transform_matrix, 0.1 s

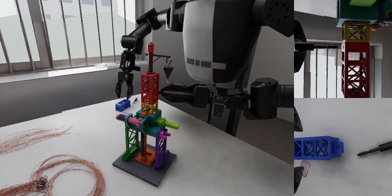R 218 -449 70, 24 10 -97, -37 93 0, 60. L 276 -22 251, 60 -80 0, 0 0 100, 12. Camera 712 435 479, -57 -73 -38, -79 61 1
right matrix: -0.897 -0.374 0.236 0.218 -0.361 0.927 0.098 -0.449 -0.256 0.003 -0.967 0.070; gripper: 0.060
left matrix: 0.801 0.001 0.598 0.276 0.598 -0.004 -0.801 -0.022 0.002 1.000 -0.004 0.251; gripper: 0.012

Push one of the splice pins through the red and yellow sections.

right matrix: -0.896 -0.375 0.239 0.220 -0.362 0.927 0.096 -0.450 -0.257 0.000 -0.966 0.071; gripper: 0.061
left matrix: 0.797 0.001 0.604 0.279 0.604 -0.004 -0.797 -0.021 0.002 1.000 -0.003 0.251; gripper: 0.000
